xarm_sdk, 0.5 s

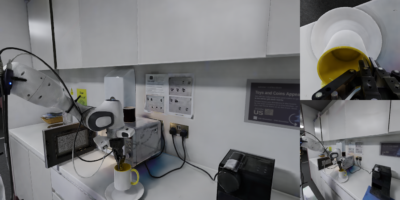R 473 -163 125, 7 -5 -100, 40 92 -2, 7. Camera -102 -756 579, 81 57 -14, 58 -82 0
arm.set_servo_cartesian([472.7, -162.6, 124.6, -179.0, 4.6, 156.8])
arm.set_gripper_position(66)

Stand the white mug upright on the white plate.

arm.set_servo_cartesian([475.9, -166.4, 132.6, -180.0, 5.8, 158.3])
arm.set_gripper_position(4)
